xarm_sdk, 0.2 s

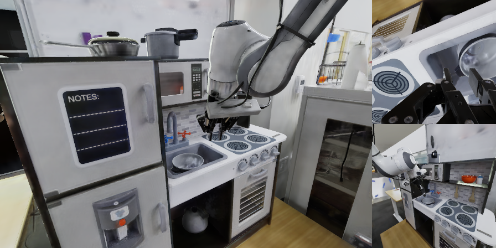R 591 -59 108, 30 -14 -94, 42 91 0, 30. Camera 157 332 342, 80 -51 -30, -55 -84 -4
arm.set_servo_cartesian([590.6, -59.0, 108.2, -180.0, 19.6, 155.2])
arm.set_gripper_position(284)

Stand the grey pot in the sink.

finish()
